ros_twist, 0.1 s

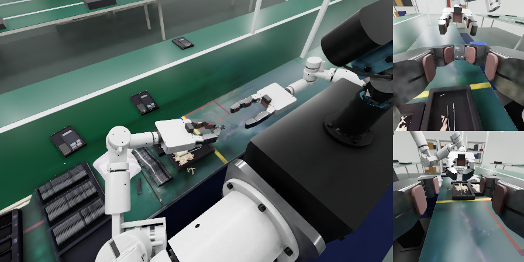R 389 -238 149, 14 98 -12, 99 -14 -1, 101. L 409 -112 132, -16 -94 -30, -99 17 0, 20. Camera -24 318 832, 52 -38 -76, -59 -81 -1

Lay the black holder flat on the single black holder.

right_twist: {linear: {x: 0.000, y: 0.000, z: 0.000}, angular: {x: 0.00, y: 0.00, z: 0.00}}
right_gripper: {position: 0.101}
left_twist: {linear: {x: 0.026, y: 0.296, z: -0.030}, angular: {x: 0.00, y: 0.00, z: 0.00}}
left_gripper: {position: 0.020}
